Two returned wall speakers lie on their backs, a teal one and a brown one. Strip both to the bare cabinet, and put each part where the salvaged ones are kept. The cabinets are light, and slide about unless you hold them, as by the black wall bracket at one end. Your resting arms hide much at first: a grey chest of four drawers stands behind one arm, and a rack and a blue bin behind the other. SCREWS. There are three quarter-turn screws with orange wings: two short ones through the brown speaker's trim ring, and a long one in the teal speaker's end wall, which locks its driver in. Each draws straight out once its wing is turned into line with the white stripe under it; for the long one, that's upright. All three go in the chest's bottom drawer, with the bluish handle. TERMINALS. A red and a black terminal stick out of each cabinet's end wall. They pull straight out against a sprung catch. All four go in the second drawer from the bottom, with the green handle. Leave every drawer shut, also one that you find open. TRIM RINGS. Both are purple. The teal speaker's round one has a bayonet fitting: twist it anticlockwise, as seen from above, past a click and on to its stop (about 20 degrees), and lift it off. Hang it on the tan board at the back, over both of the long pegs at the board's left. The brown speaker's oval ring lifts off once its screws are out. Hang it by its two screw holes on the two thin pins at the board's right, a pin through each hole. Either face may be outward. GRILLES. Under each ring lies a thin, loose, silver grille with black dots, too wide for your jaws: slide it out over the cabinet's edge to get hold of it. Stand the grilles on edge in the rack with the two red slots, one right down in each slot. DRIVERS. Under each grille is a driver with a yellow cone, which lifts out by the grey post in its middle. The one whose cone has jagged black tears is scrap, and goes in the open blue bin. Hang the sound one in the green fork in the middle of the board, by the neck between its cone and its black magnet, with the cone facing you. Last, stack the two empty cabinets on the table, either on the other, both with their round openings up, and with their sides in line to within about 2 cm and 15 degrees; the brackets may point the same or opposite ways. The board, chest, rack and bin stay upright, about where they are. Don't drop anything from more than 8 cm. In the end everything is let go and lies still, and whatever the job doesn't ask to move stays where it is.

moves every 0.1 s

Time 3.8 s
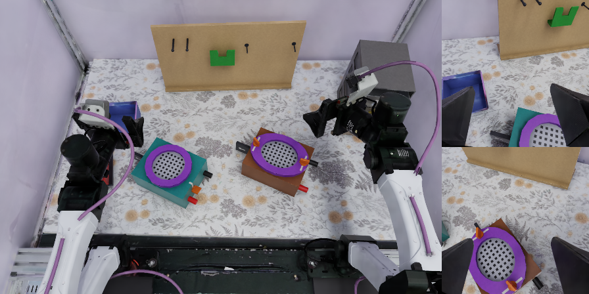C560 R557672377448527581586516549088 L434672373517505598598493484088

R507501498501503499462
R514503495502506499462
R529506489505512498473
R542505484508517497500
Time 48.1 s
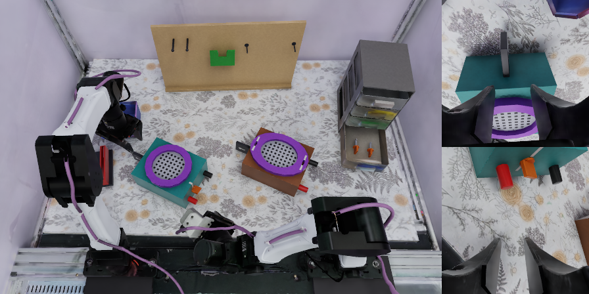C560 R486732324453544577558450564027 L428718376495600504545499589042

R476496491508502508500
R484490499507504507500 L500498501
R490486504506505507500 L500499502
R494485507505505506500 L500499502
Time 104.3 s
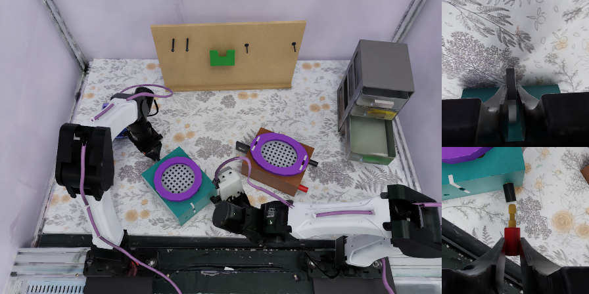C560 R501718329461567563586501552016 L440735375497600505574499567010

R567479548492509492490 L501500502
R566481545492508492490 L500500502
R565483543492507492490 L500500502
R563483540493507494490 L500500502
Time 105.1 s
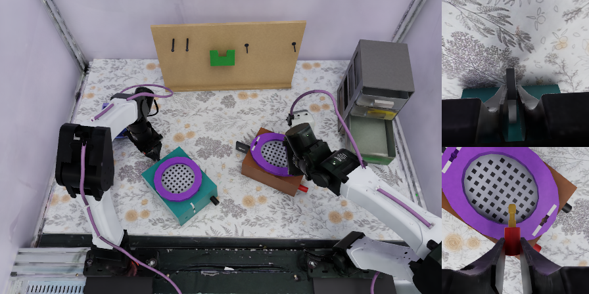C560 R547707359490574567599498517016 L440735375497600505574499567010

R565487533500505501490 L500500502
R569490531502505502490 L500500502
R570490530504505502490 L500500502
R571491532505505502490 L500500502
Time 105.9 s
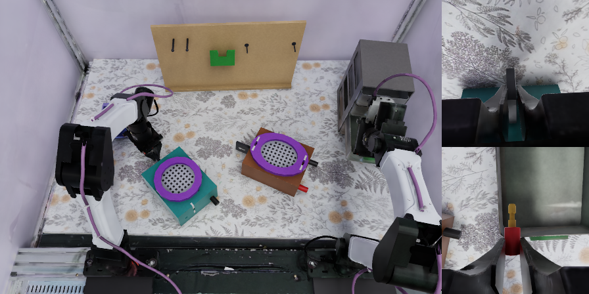C560 R597710372512577563599498483016 L440735375497600505574499567010

R529494533509498500490 L501500502
R516501529509496500490 L500500502
R510506527508495500490 L500500502
R505514524507495500490 L500500502
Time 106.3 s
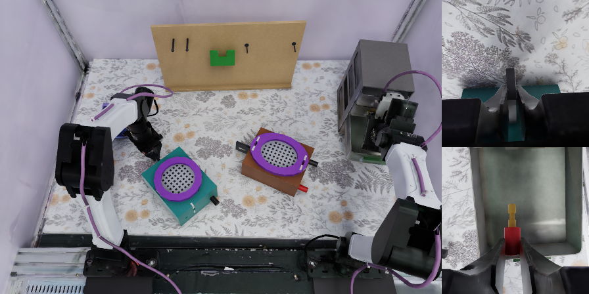C560 R602711377514574566598498481016 L440735375497600505574499567010

R502524520505495501490 L500500502
R500529514503496501490 L500500502
R499526512502496502490 L500500502
R499514513504496501490 L500500502
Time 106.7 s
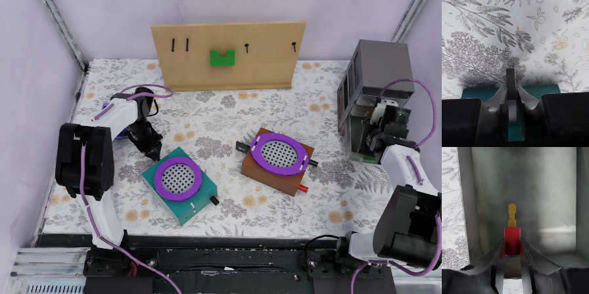C560 R603720378513575565598498482016 L440735375497600505574499567010

R500505513504496501490 L501500502
R499500512505496501514 L501500502
R499499511504496501512 L501500502
R498500509503496501511 L500500502
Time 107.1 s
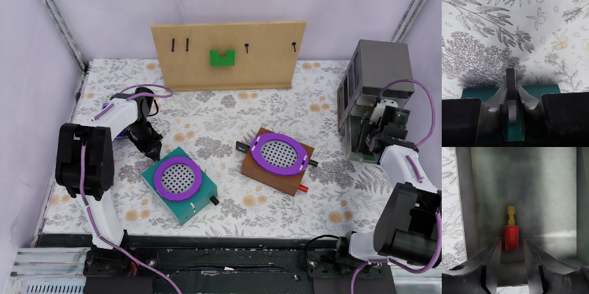C560 R603720379514574566598498482027 L440735375497600505574499567010

R498501508502496502500 L500500502
R498502507502496502500 L500500502
R499501505501497501500 L500500502
R500499503 L500500502
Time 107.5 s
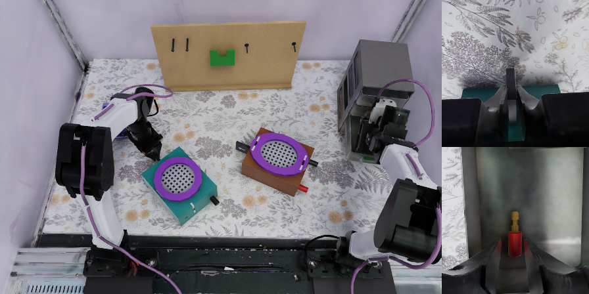C560 R602721381511573567599500485027 L440735375497600505574499567010

R500498502 L501500502
R501498501 L501500502
L501500502
L500500502
L500500502
L500500502
L500500502
L500500502
L500500502
L501500502
L501500502
L501500502
R499491495499500501500 L500500502
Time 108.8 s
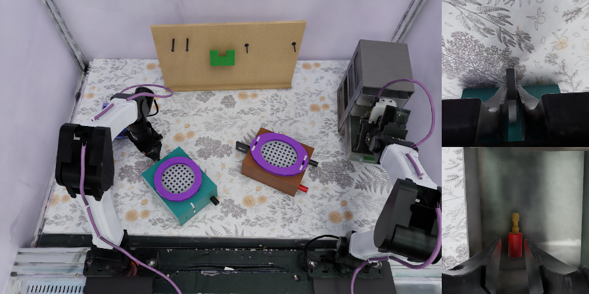C560 R602721381510573568599500485027 L440735375497600505574499567010

R498483490497500501500 L500500502
R494466487497500501500 L500500502
R490452486 L500500502
R475450486500496500508 L500500502
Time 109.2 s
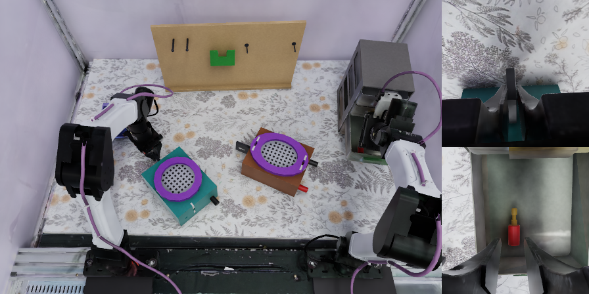C560 R602711380510573567599500485028 L440735375497600505574499567010

R462458485499494500508 L500500502
R439474481497489500506 L501500502
R427482479496487501500 L501500502
R421490474498487501500 L501500502
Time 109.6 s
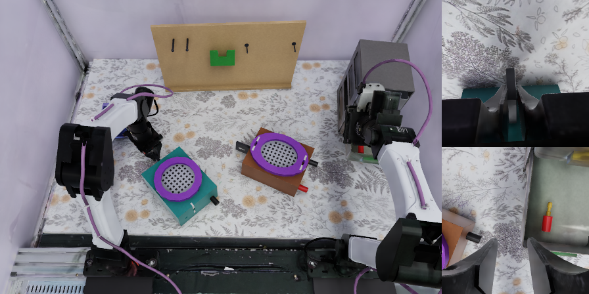C560 R584701376500573569600499501035 L440735375497600505574499567010

R422494470501487501500 L500500502
R424502465502489501500 L500500502
R426513460501489501500 L500500502
R428522458499490501500 L500500502
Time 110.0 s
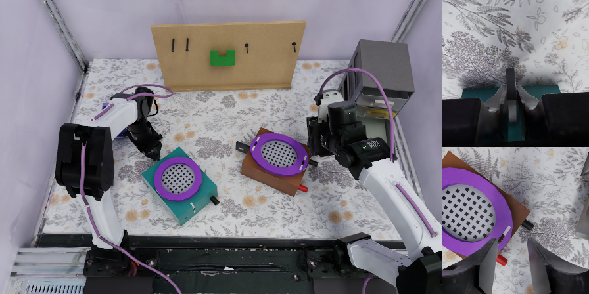C560 R556699367484570570597499523035 L440735375497600505574499567010

R429524460500490501500 L500500502
R429522462501491501500 L500500502
R428519465503491502500 L501500502
R427518467504491503500 L501500502
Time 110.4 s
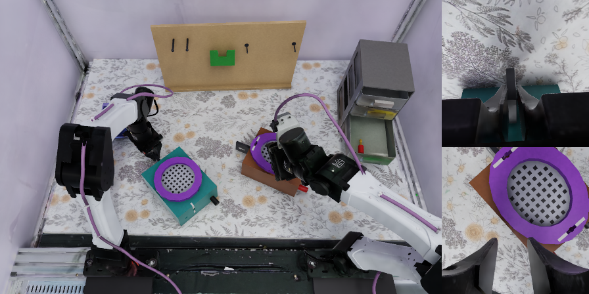C560 R531704352470570565590499543035 L440735375497600505574499567010

R428522468504491504500 L501500502
R432530465504491504500 L500500502
R435534462505491506500 L500500502
R445538462505492506500 L500500502
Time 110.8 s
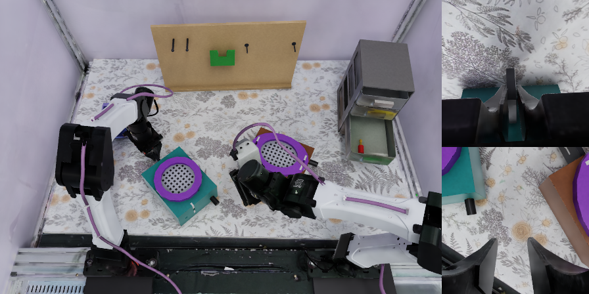C560 R508713339458569559581500559035 L440735375497600505574499567010

R452539463504492506500 L500500502
R462535477504495506500 L500500502
R468532489504497505500 L500500502
R479527502503500504500 L501500502
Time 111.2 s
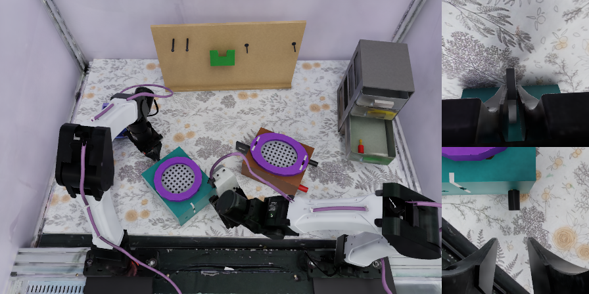C560 R496724330450567555574500567035 L440735375497600505574499567010

R487523508502502502500 L501500502
R496514507502503501500 L501500502
R500508505502502501500 L500500502
R503504503 L500500502
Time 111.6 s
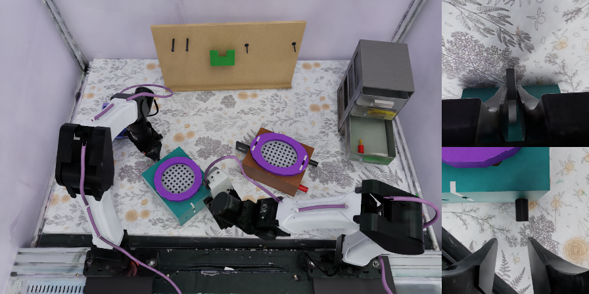C560 R492728331449566555575501567035 L440735375497600505574499567010

R504503503 L500500502
R506505502 L500500502
R507505502 L500500502
R507505502 L500500502
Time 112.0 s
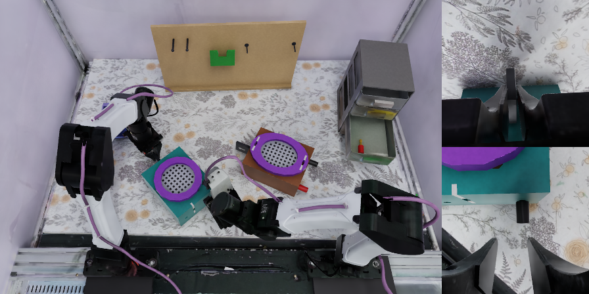C560 R492728331449565556575501566035 L440735375497600505574499567010

R506504501 L501500502
R503501502 L501500502
L501500502
L500500502
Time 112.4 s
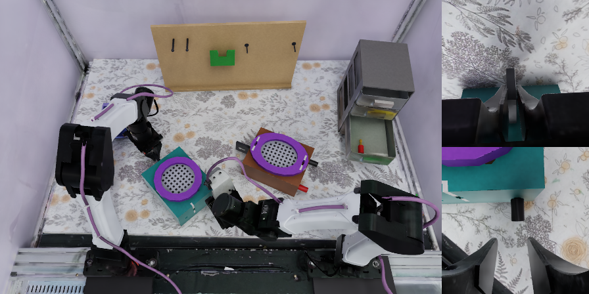C560 R494729331450565557576500566035 L440735375497600505574499567010

L500500502
L500500502
L500500502
R496504505500499501500 L500500502
R492508511500498502500 L500500502
R491515516500498500500 L501500502
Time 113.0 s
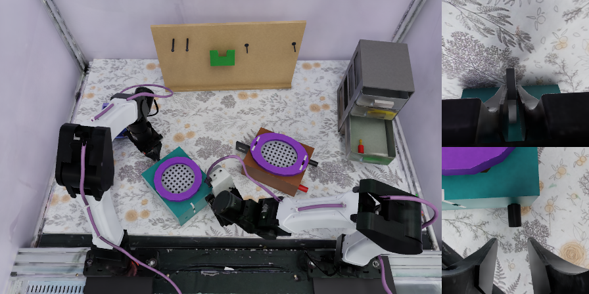C560 R493729334450564559577500564035 L440735375497600505574499567010

R490522516499497498500 L501500502
R488521511499496498500 L501500502
R485516508499495500500 L500500502
R484505504499495503500 L500500502
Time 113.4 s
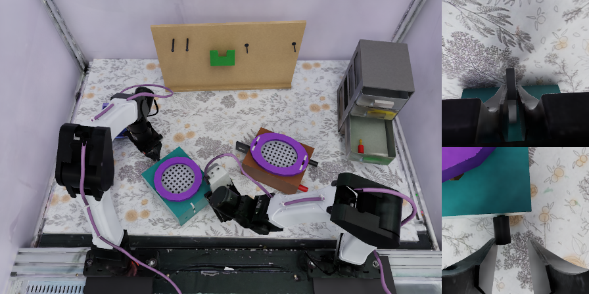C560 R493737339453566559577497564035 L440735375497600505574499567010

R485499501499496504500 L500500502
R486495499499496504500 L500500502
R488496498499496503500 L500500502
R489497498499496502500 L500500502
